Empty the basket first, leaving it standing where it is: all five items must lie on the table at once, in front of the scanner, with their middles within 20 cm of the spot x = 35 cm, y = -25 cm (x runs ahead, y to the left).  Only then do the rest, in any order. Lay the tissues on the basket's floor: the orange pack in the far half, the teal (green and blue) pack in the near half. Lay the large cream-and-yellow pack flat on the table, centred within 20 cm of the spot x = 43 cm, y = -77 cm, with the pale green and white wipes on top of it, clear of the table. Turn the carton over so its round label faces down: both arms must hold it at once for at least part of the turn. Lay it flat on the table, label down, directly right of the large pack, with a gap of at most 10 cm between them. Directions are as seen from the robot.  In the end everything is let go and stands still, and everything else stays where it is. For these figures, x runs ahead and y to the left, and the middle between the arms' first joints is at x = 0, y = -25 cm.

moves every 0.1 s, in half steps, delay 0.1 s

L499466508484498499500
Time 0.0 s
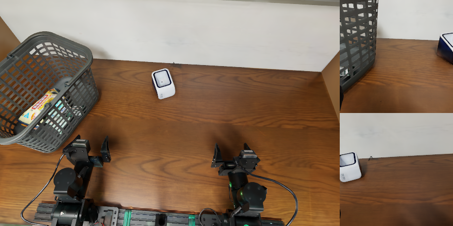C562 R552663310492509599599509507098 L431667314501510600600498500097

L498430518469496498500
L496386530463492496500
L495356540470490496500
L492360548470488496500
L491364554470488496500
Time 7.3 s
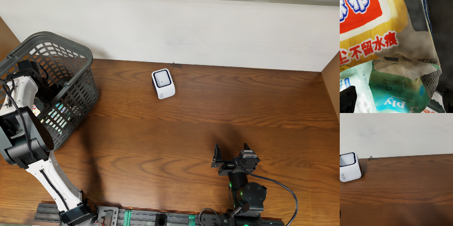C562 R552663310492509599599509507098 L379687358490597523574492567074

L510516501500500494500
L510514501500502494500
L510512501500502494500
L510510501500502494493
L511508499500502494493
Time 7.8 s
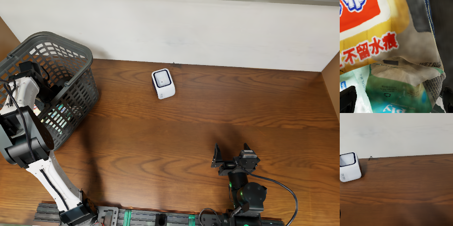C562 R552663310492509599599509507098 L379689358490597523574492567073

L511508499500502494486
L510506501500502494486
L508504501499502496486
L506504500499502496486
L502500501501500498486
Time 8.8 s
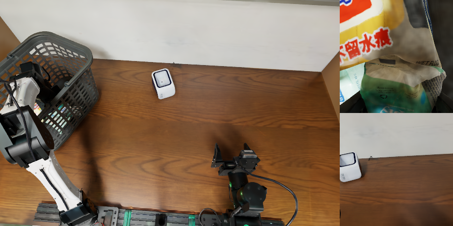C562 R552663310492509599599509507098 L380690359493597523574490567050

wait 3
L498458499507500504490
L498416499515502507490
L498370499519506513490
L496324501524510516490
L490342511526510517490
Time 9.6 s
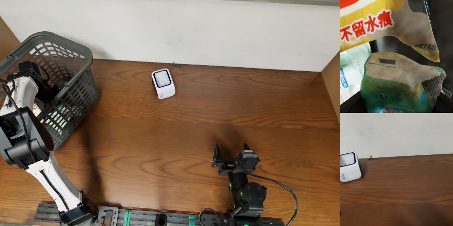C562 R552663310492509599599509507098 L382685356494597522574490566050

L489332513529512520490
L494332498525512519490
L501316490527516521490
L499344496527512521490
L506340489528514522490
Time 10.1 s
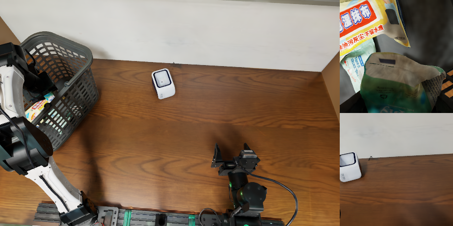C562 R552663310492509599599509507098 L382661356490595531579489560050

L523342476524516523490
L537328466525520525490
L529354476526516523490
L541360465523518525490
L558372452517520525490
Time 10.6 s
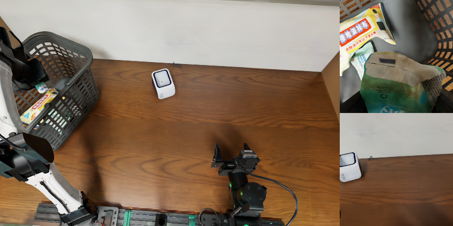C562 R552663310492509599599509507098 L388639353487591540585489551050

L572392448511522523490
L572404448513520523490
L566422446510518522490
L544444456506512519490
L544476458497510516490
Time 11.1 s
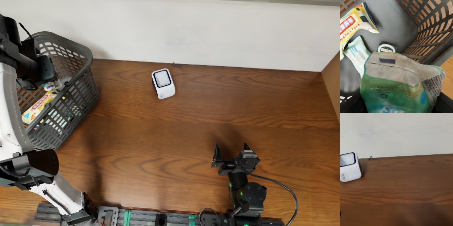C562 R552663310492509599599509507098 L403627346488589544592494538050

L545502458491510514490
L559514454485514512490
L540502461492508510490
L536506461494508511490
L536516461492506510490
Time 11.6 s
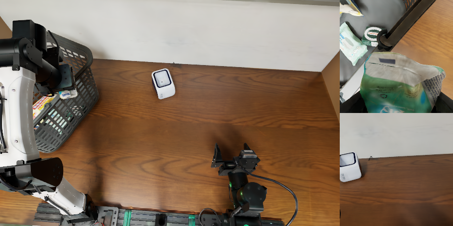C562 R552663310492509599599509507098 L417631341490593536597500526050

L546526463489510509490
L530514474495506509490
L527518477495506509490
L529526476495506509490
L539534471491508508490
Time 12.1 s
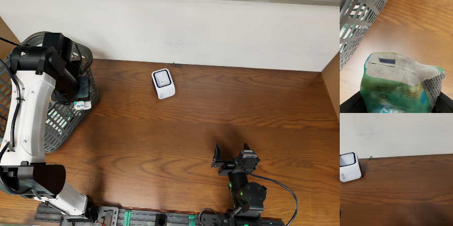C562 R552663310492509599599509507098 L427641336492597524599504516050

L527522477496506507490
L524522478496504507490
L526528479496506507490
L535540476492508506490
L525526481496506505490
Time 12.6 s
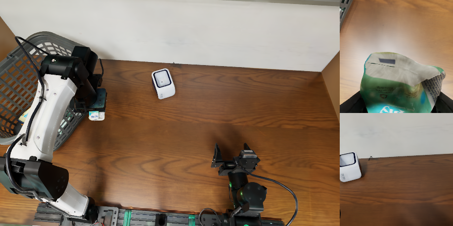C562 R552663310492509599599509507098 L437652331493599512600506508050

L523530482496506505490
L529540482494508504490
L537550478488510504490
L527536484492506504490
L525544487491506503490
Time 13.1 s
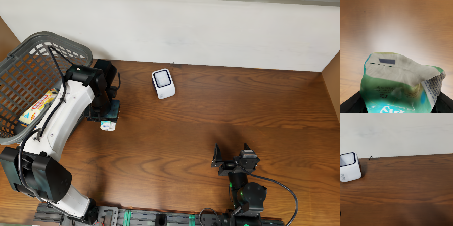C562 R552663310492509599599509507098 L445662327492600504600508499050

L528556484489508503490
L538568481484510503490
L528552484487508502490
L526552485489506503490
L526556485489508501490
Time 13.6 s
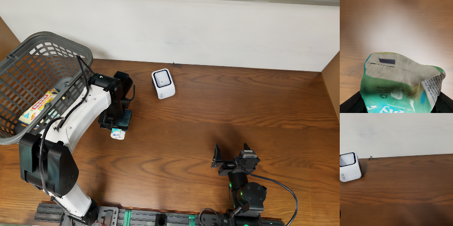C562 R552663310492509599599509507098 L452674324491599494599508491050

L532568481485510501490
L524554485487508502490
L519556487489508503490
L516558490489510501490
L515564488487510502490
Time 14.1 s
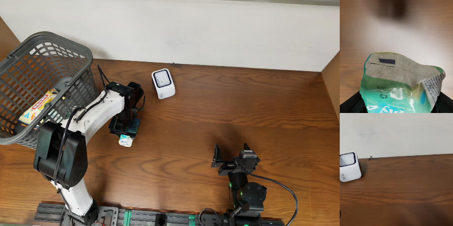C562 R552663310492509599599509507098 L457687321490598485598508484050

L513558487487510502490
L507534492494508500490
L503526497498506499490
L500524500
L498528499
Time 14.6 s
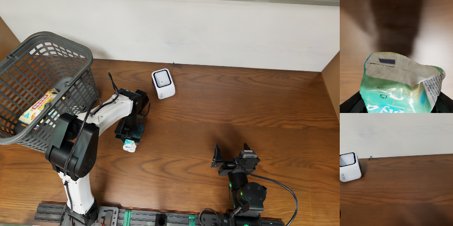C562 R552663310492509599599509507098 L459697319489597478598507480050

L497526497
L498520499
L498516499
L498516499
L498518499
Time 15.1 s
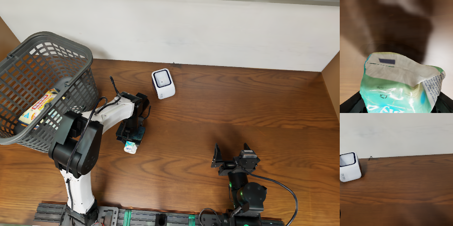C562 R552663310492509599599509507098 L459702319489597478598507480050

L498514499
L498508499
hold
hold
hold
L499502502502504501540
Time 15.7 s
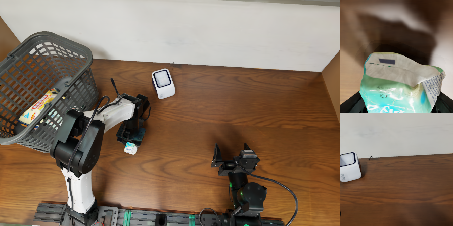C562 R552663310492509599599509507098 L459704319489597478598507480050

L498500499502504501540
L498500499499504502529
L497498501499502502508
L499498504
L499498504
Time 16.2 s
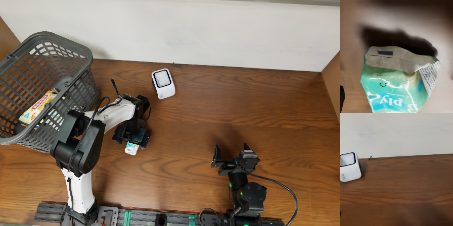C562 R552663310492509599599509507098 L460705319489597478597506478095

L501498504
L501498504
L502476507509500497500
L503454511517500493500
L503430516524500491500
L503410518529500489500
L494388525528496492500
L485372531527496496500
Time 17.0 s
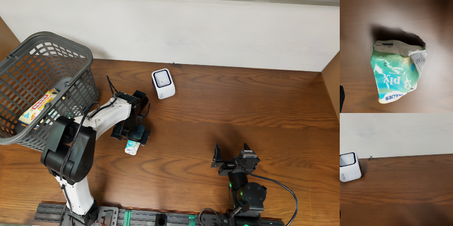C562 R552663310492509599599509507098 L460696321492599487598505478095

L480360554533494496500
L470352570539492496500
L457352572539490498500
L452356568539492498500
L445358564540492501500
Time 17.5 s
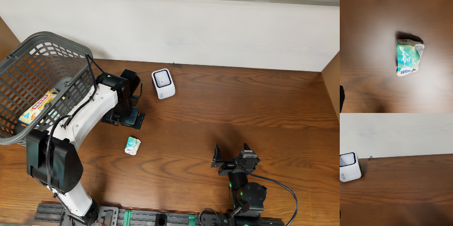C562 R552663310492509599599509507098 L457672330494600501598506483095

L438358560540494501500
L430356557541494503500
L424358553543494504500
L415368548542494508500
L408378543539492509500
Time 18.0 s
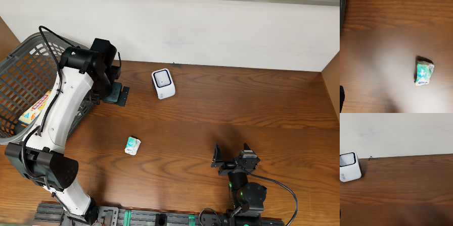C562 R552663310492509599599509507098 L447649341494598521599508489095

L408404537533494509500
L413430534527496509500
L417450529520498511500
L442464523514500509500
L438466522514500509500
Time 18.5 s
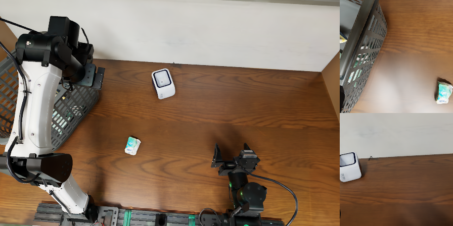C562 R552663310492509599599509507098 L429631349489591541599514496095

L429466525515498507500
L413464528516498508500
L438470522515500505500
L441476520513502506500
L434478520513504504500
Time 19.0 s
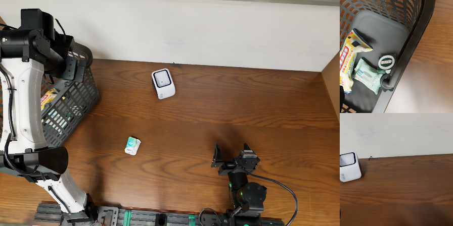C562 R552663310492509599599509507098 L415627353483587546598519500095

L416476525515502507500
L439480518511504504500
L444488517509506505500
L437492519509508505500
L418496519508506507500
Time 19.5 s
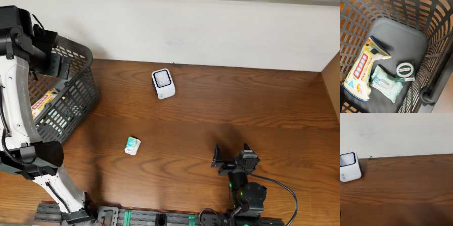C562 R552663310492509599599509507098 L402626356480584550597523500095

L439496513504506506500
L445506513503510505500
L442512515500512506500
L426522513499512508500
L444516511500510506500
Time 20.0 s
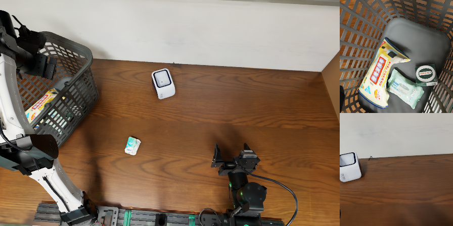C562 R552663310492509599599509507098 L388630359477584549596527497095

L456528506494512506500
L460542506487516506500
L451556507483516507500
L454570504479518508500
L464572501476518509500
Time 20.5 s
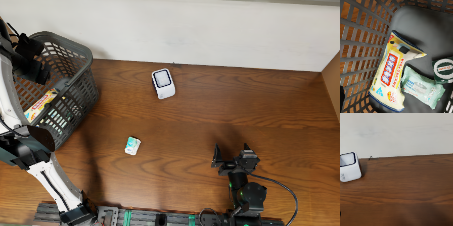C562 R552663310492509599599509507098 L378641360478588542594530487095

L474560496478516510500
L475572492472516510500
L477578492470514509500
L480578491470514509500
L487554489479510508500
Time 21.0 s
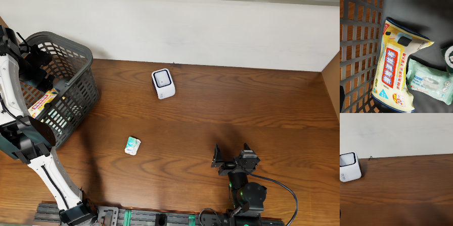C562 R552663310492509599599509507098 L374654361478593530591531471095

L487542489483508507500
L487532494485508506500
L489536496485508506500
L490536499486506504500
L492526497490506505500
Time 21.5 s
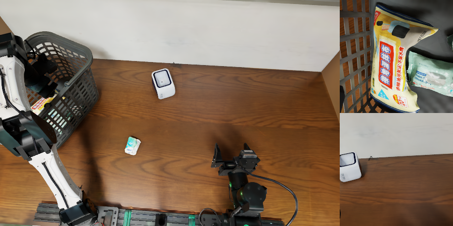C562 R552663310492509599599509507098 L372663360477595521588529463095

L494520498492504506500
L496518499492504504500
L494522498491504503500
L494526498491504503500
L494518498493502502500
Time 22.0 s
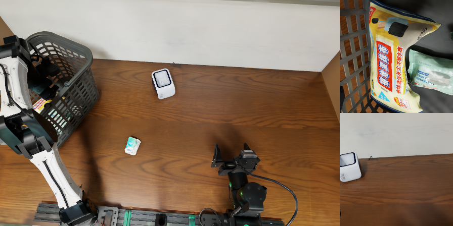C562 R552663310492509599599509507098 L372666360476596517587529459095

L496506499
L498504499
hold
hold
hold
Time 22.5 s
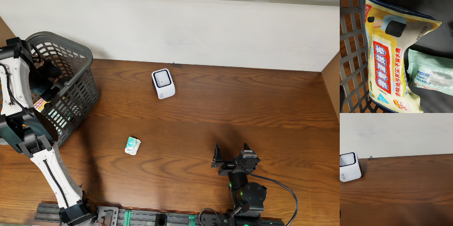C562 R552663310492509599599509507098 L371668359476596514586528457095

L485524506
L473550512
L465574511
L467594504492500497500
L465596497492500497500
L473570493494498498500
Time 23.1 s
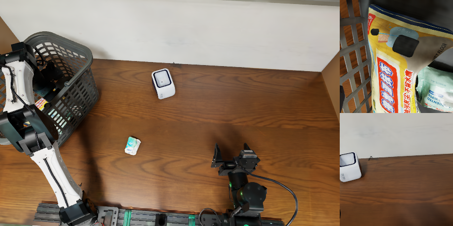C562 R552663310492509599599509507098 L367678364474595517585531457095

L478558489
L481552494
L481554494
L482554490495498496500
L483548488495498496500
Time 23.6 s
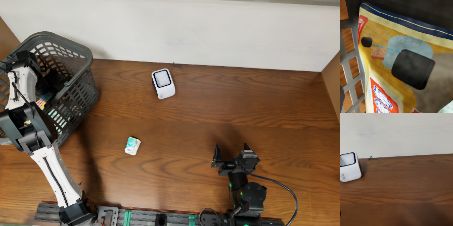C562 R552663310492509599599509507098 L364688365474595516584531456095

L485538489
L487532489
L489530490
L489532488
L489532488
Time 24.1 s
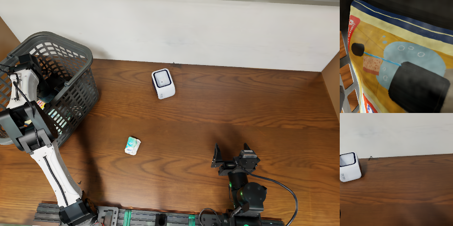C562 R552663310492509599599509507098 L363693366474595516584530456095

L490530486
L492528487
L492526487
L492524487
L494524487497498497491
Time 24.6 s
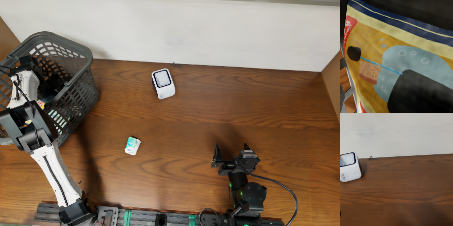C562 R552663310492509599599509507098 L362694366474595516584531456095

L494522485497498497491
L497522484497498495482
L497522482496496494482
L497520484497496495482
L497520484497494495482
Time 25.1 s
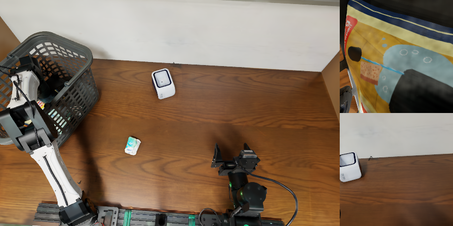C562 R552663310492509599599509507098 L362695366473595516583531454082

L499518485497494495491
L499518485497494495491
L499518485497494495491
L498518487496494494490
L499518485496494494490
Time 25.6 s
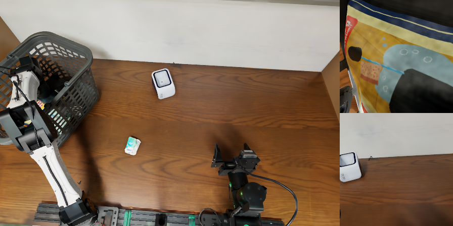C562 R552663310492509599599509507098 L362695366473595517583532454082

L498518487497494495490
L498518487497494495490
L498518487496494494490
L499518485496494494490
L498518487497494495490
L498518487496494494490
L499518485496494494490
L498518487497494495490
L498518487496494494490
L499518485496494494490
L498478487504494499490
L498436487512496502490
L504392487518498504490
L508348490523500506490
L504352501525500506490
L509322511534502511490
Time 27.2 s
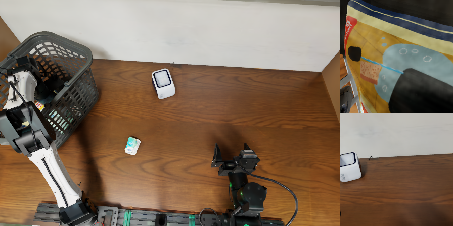C562 R552663310492509599599509507098 L363690362475595516584530455081

L504350514532502511490
L508324515535504514490
L505344516534504513490
L516320514537506515490
L514342515535504514490
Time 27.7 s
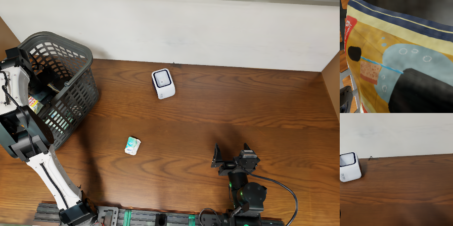C562 R552663310492509599599509507098 L365677361474594522583534456081

L523318512537506515490
L519342513534506513490
L535322509537508515490
L531348508534508513490
L546326502537508515490
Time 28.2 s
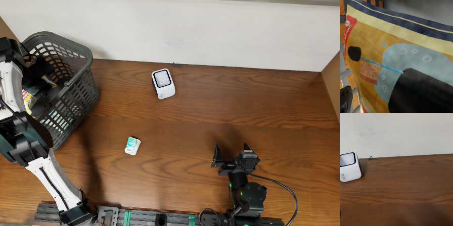C562 R552663310492509599599509507098 L367664361472591529582539458081

L535346503535508514490
L551328498538508513490
L540352499534506511490
L557334494538508513490
L544356496534506511490
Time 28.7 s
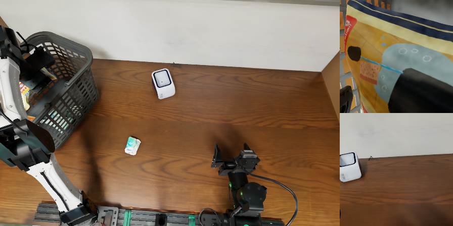C562 R552663310492509599599509507098 L374649361471588538579544457081

L567342489534508511490
L554364490532506511490
L575350485535508509490
L554368484533506509490
L563372483533506509490
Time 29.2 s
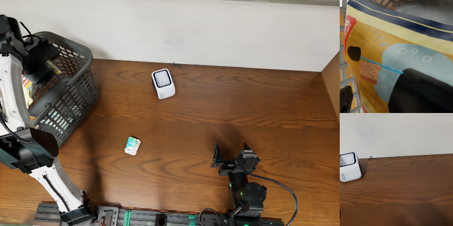C562 R552663310492509599599509507098 L385637361473585545576548456081

L572378480531506508490
L585380478529508508490
L566390478527504507490
L563394477529502508490
L570400475527502507490
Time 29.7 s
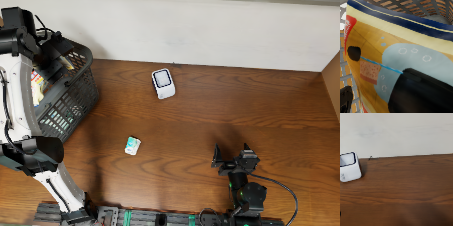C562 R552663310492509599599509507098 L399630361476583551573550453081

L580404470525504506490
L566416471523504506490
L564426473522502503490
L566436471520502503490
L576444473516502501490
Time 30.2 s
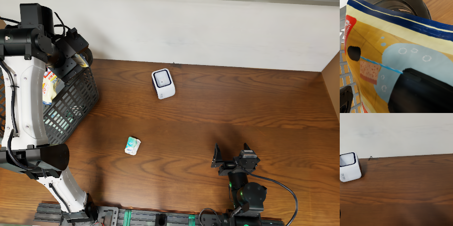C562 R552663310492509599599509507098 L413625360479580555569552451081

L561446474516502501490
L559450475516502501490
L561454474516502501490
L572456473516502501490
L556452477517502499490
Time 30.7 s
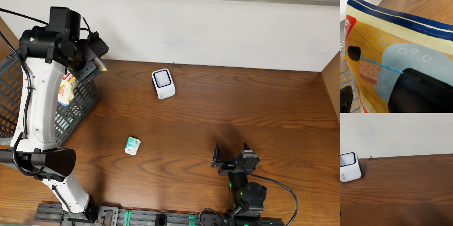C562 R552663310492509599599509507098 L429626359482582555566551445081

L553454480518500497490
L557460481518502497490
L567468482515504499490
L554462482516504497490
L551466485516502497490
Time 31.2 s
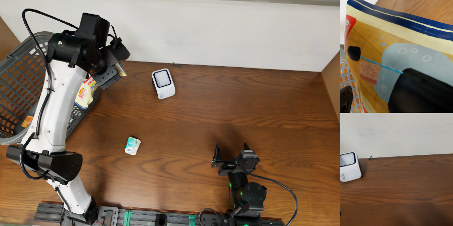C562 R552663310492509599599509507098 L444629358487583555563550440081

L554478490514504496490
L564486492512504496490
L551480492512504496490
L552486496512504496490
L556498502509506497490
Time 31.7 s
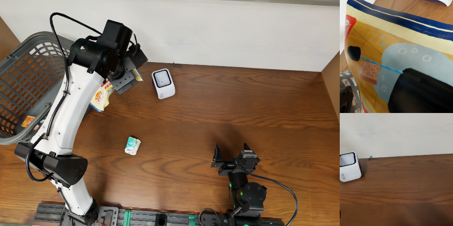C562 R552663310492509599599509507098 L457633357492583555560548437081

L567510501507508498490
L554504501507506498490
L552510502505506497490
L555512506506506496490
L568518506506510496490
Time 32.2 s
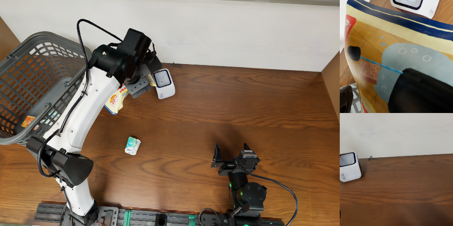C562 R552663310492509599599509507098 L469639357496584555556547432081

L554512501505508497490
L554514501503508497490
L558514502506508496490
L570522504506512494490
L557516500504510495490
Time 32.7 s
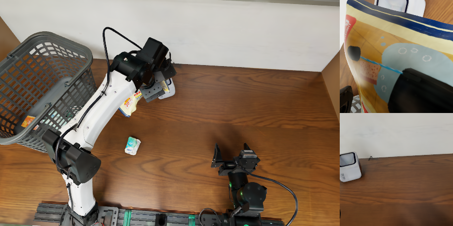C562 R552663310492509599599509507098 L481647358500584554551546428081

L555518499502510494490
L560518503504510495490
L571524502504514493490
L559516499504512495490
L558520496502512494490
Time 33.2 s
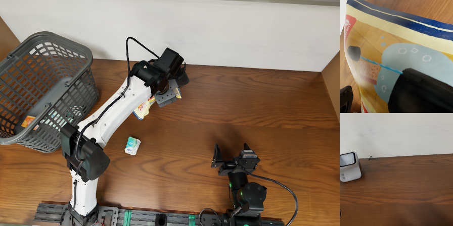C562 R552663310492509599599509507098 L492657359505585552546544423081

L561520501504514495490
L571528502504516493490
L556520497504514495490
L554522495503516497490
L558522498505516497490
